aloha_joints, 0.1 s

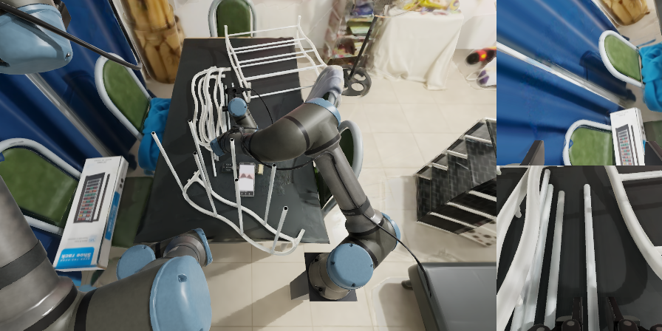R joints -51 -144 -80 -6 68 25, 814 52 15, 70 7 -71, 10 -100 0, 24. L joints -69 -66 -68 -89 109 39, 349 386 742, 54 53 -65, 1 -78 -62, 88. Camera -117 -17 972, 52 0 -86, 0 -100 0
[-1.207, -1.153, -1.195, -1.555, 1.908, 0.685, 1.00, -0.890, -2.521, -1.403, -0.107, 1.195, 0.438, 0.28]

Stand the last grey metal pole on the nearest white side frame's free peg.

[-1.207, -1.153, -1.195, -1.555, 1.908, 0.685, 1.00, -0.890, -2.526, -1.405, -0.102, 1.195, 0.438, 0.00]
